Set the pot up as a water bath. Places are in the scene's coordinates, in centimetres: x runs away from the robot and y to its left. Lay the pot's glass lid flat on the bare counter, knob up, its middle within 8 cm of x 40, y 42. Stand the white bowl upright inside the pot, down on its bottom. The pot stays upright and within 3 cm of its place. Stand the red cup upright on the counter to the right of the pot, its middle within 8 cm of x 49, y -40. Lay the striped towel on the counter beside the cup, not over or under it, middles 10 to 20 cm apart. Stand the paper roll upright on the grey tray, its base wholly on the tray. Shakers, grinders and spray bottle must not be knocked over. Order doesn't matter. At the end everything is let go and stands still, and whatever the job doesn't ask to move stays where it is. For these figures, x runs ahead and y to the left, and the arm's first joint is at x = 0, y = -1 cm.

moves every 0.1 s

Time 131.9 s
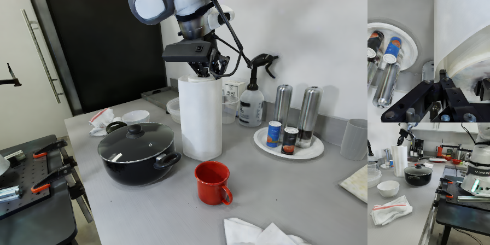C526 R522540397526590535421499561029e399433363

R500501500499500499471
R500501500500500500471
R499501500500500500471
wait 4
R499491500
R499481500
R498458503
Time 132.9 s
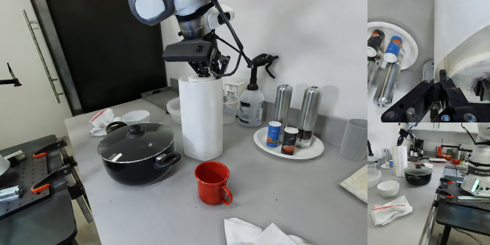C526 R522540397527590535421500561029e398432363

R497435505
R490422519
R482420531
R481442525
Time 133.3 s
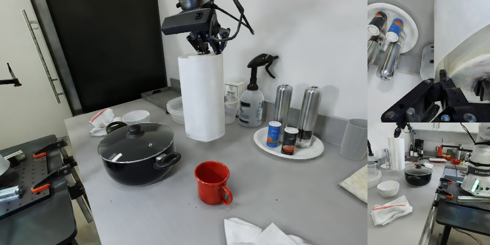C526 R522521404529589536420501560029e393428362

R483466513499501503490
R488486499498501504490
R491496491497501504490
R492497490497501504490
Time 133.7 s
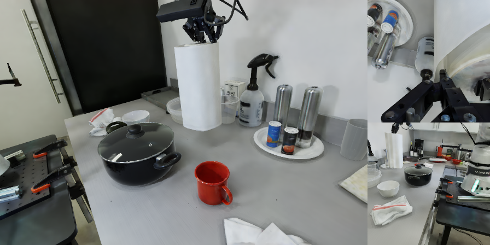C526 R521516407528589537420501560029e390426362

R493496492498502503490
R494495496499501502490
R495494499
R495494500
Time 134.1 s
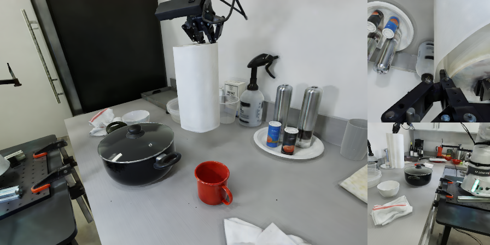C526 R520516405527590535420500560029e390426362

R497496500
R498498500
hold
R499502499
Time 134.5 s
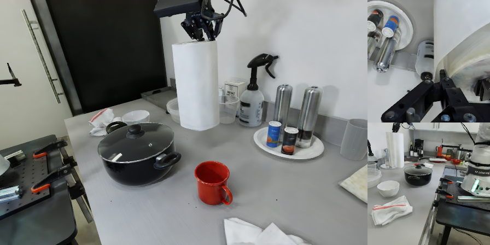C526 R519514405526590535420500560029e389426362

R499502499
hold
hold
hold
